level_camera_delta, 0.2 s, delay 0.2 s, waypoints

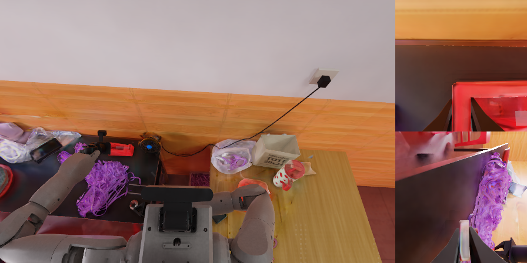R -309 1199 192, -90 42 12, -42 -91 4, 11. L -524 1167 552, 1 83 56, 100 3 -5, 19. Camera 1232, 2 87 49, 100 -2 0

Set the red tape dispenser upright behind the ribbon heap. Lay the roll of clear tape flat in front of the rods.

R502507496499501500489 L500500500500500500481
